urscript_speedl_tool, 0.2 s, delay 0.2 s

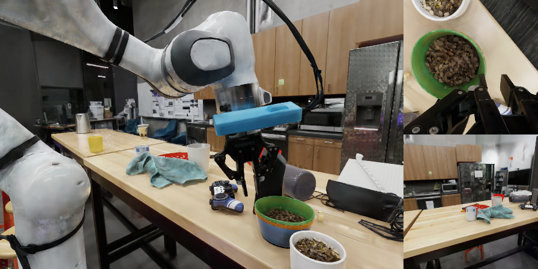R 98 184 414, 15 99 0, -99 15 -1, 24. Camera 295, -1 15 99, 100 4 0

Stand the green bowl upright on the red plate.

speedl(in_tool([-0.002, -0.002, 0.037, 0.00, 0.00, 0.00]), a=5)
rq_move(185)
